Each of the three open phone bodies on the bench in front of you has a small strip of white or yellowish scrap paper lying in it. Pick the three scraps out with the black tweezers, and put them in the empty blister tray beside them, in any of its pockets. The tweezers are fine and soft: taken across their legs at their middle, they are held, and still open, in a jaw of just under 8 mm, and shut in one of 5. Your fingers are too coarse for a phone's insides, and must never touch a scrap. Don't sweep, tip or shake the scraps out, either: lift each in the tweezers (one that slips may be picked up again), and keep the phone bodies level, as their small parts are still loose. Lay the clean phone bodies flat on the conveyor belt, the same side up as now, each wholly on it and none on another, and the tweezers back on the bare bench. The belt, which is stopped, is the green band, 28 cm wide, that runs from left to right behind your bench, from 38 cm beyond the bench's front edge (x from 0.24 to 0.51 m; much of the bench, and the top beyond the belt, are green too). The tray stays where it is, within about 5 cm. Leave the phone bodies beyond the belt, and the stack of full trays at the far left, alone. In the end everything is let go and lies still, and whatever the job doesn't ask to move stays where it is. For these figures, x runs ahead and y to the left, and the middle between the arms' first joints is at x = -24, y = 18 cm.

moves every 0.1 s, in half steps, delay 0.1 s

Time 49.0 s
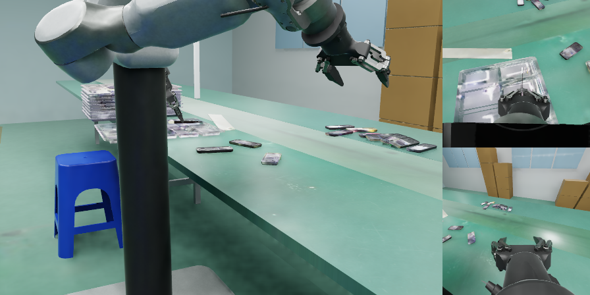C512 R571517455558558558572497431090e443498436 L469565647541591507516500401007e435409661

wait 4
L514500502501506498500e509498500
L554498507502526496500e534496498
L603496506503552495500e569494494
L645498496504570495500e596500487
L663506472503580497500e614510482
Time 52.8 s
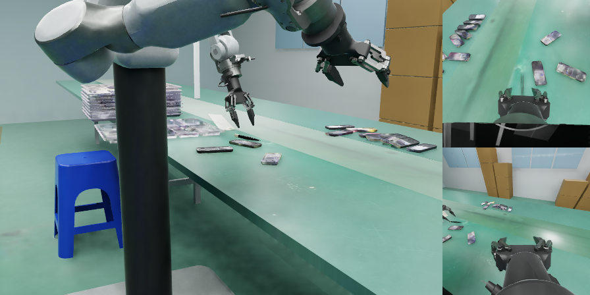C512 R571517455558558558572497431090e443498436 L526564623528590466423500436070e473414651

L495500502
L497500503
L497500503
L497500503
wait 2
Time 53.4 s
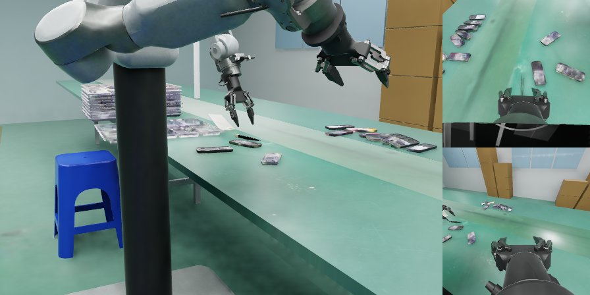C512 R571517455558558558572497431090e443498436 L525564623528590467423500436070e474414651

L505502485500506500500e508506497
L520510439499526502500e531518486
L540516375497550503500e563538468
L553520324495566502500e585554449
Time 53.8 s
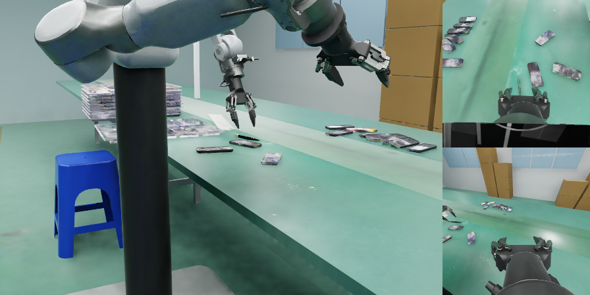C512 R571517455558558558572497431090e443498436 L528566611519590462412498452070e480418647

L553522291495574502500e595570434
L544518271496574500500e592582424
L538508269493566497500e580584418
L526500287492554494500e563578421
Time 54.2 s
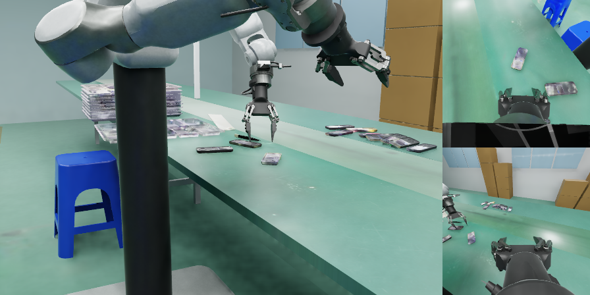C512 R571517455558558558572497431090e443498436 L536569567495590456400497505070e496431634

L519496330494540495500e544564434
L510494392495522497500e526542459
L509496456496506498500e509516484
L505500494
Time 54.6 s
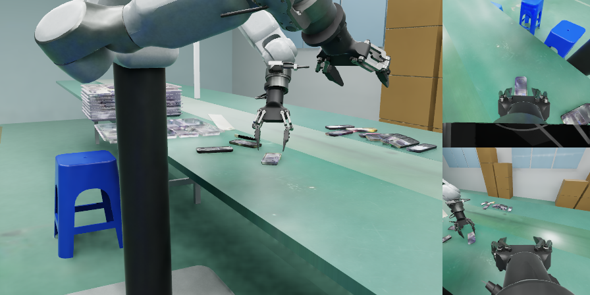C512 R571517455558558558572497431090e443498436 L538569544489588455403500524070e504441624

hold
hold
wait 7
L500516500
L499530502500502500500
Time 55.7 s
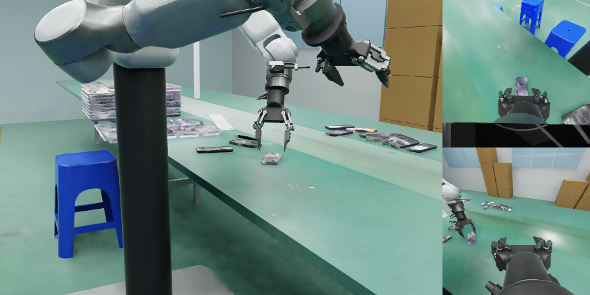C512 R571517455558558558572497431090e443498436 L538569543489588454403500523070e504442623

L498532504
L501528507
L502516505501500498468
L500508504501500498468
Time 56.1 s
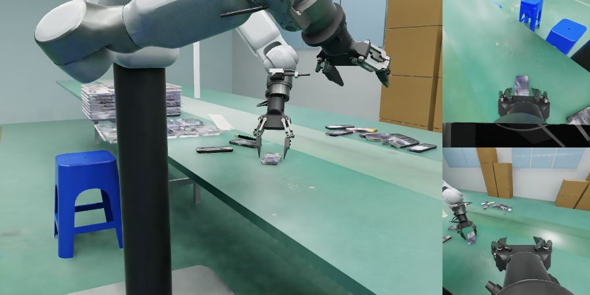C512 R571517455558558558572497431090e443498436 L538574543489588454403500524061e504445622

L498502504500500500478
L497502503502500501492
L498502504502500501492
L498502504500500500492
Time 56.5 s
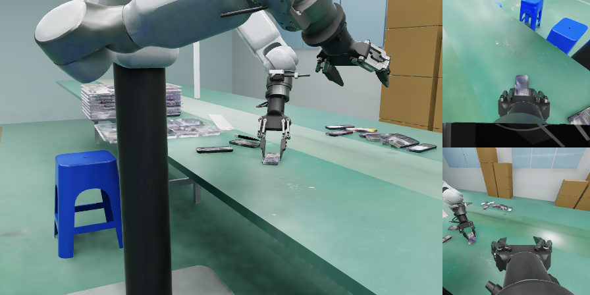C512 R571517455558558558572497431090e443498436 L539574543489588454403500524047e504444622

L498474504
L498448504
L504458500
L504482495
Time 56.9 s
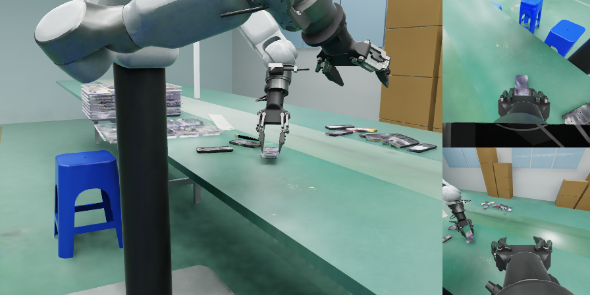C512 R571517455558558558572497431090e443498436 L538568544489588454403500524047e504441624

hold
hold
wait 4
L518502517502490501490e496500505
L562510566502464501490e483504523
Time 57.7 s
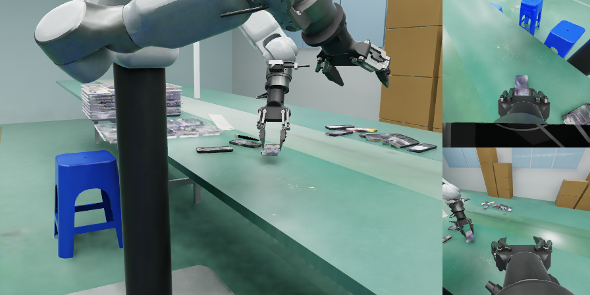C512 R571517455558558558572497431090e443498436 L539568544489588454402499522047e502441626

L612518635502436501490e466508544
L634522696502416501490e454510556
L625520725503414499490e451510554
L595516714503426497490e458510544
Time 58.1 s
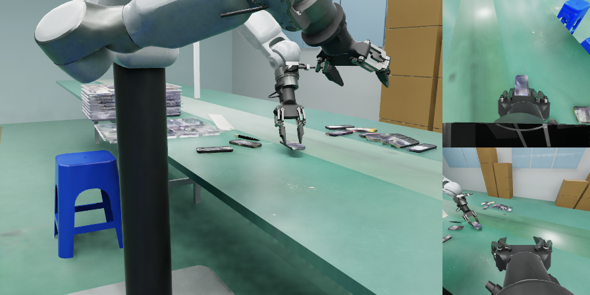C512 R571517455558558558572497431090e443498436 L564570578514588454405498468047e496441634

L556510647503452497490e472506527
L518508561503482499490e489504510
L500506509
L496506498
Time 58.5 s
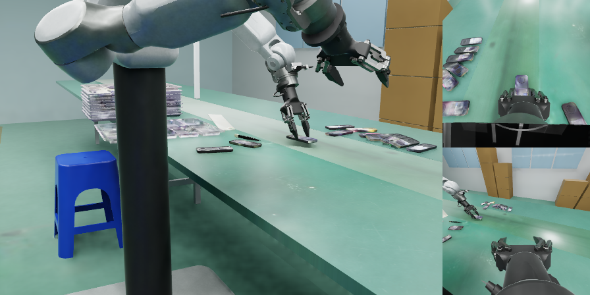C512 R571517455558558558572497431090e443498436 L571571597524588460414500449047e492442638

hold
hold
hold
hold
hold
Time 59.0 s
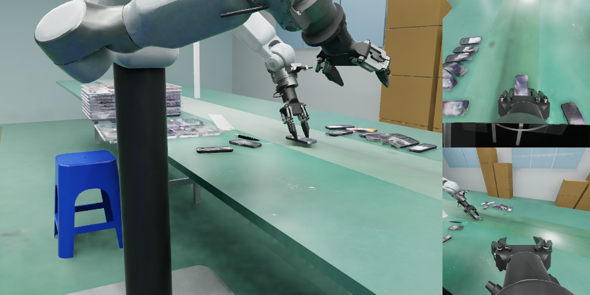C512 R571517455558558558572497431090e443498436 L570571596524588460414500449047e492443638

hold
L500512500
L500524500
L498518499500500500524
L500506500500500500524e508498493
L501500503500500500519e507494494
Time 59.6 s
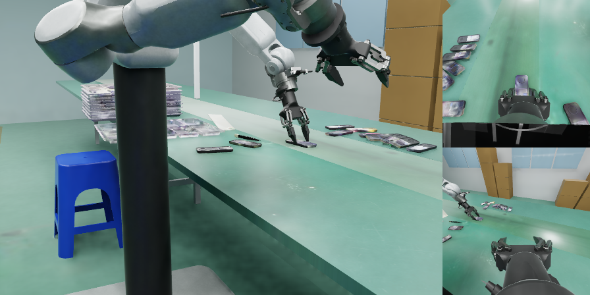C512 R571517455558558558572497431090e443498436 L570575596524588459414500448066e492445637

L502498505502500501505
L502498505
hold
hold
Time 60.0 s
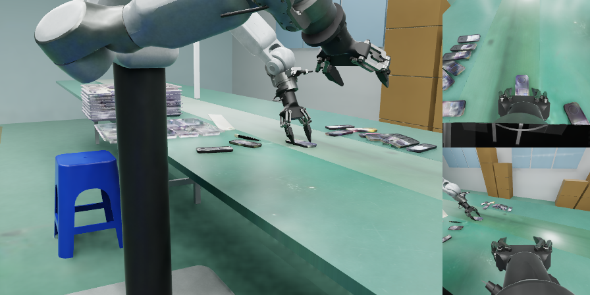C512 R571517455558558558572497431090e443498436 L570574596524588460414500449070e493443637

L500480500
L500460500
L500450500
L498450499
L497452497
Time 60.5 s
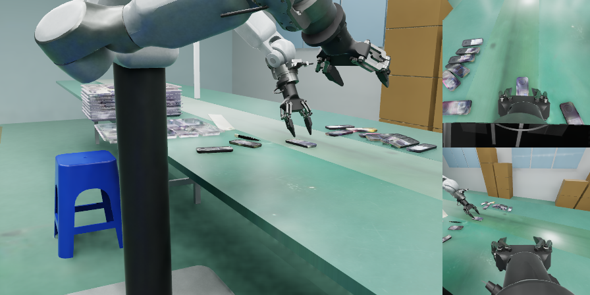C512 R571517455558558558572497431090e443498436 L570566597524589460414500449070e492437639

L499450497e497456505
L499470497e502470501
L500492500
L495504496
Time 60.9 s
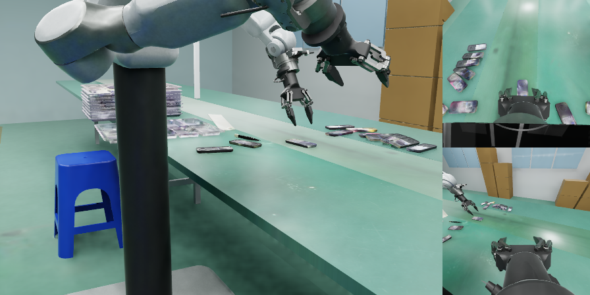C512 R571517455558558558572497431090e443498436 L571559597524588460414500448070e491431640

L497502497
L497502497
L497502497
L496502498
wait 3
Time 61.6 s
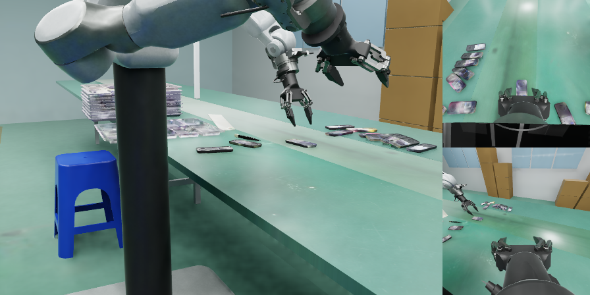C512 R571517455558558558572497431090e443498436 L570560596524588460414500449070e491431641

hold
L491506500e497498503
L462520502501498498500e488492512
L420536502501492498500e473484525
L378544501500488500500e461478533
L353540494499484502500e455474534
